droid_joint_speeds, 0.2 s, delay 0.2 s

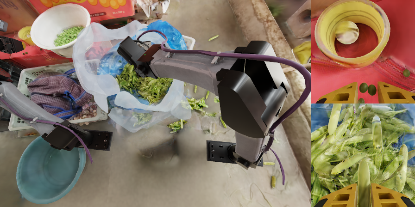R joints 56 125 93 -32 24 38, 344 73 246, 57 11 -82, 21 -98 1, 11. L joints 54 150 141 -59 37 56, 419 719 274, 66 -11 -74, -17 -99 -1, 17. Camera 25 -16 737, 28 7 -96, 9 -99 -5

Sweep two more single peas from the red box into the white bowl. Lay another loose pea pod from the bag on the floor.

[0.00, 0.00, 0.02, -0.01, 0.00, 0.00, 0.90, 0.00, -0.02, -0.03, 0.01, 0.00, 0.00, 0.84]
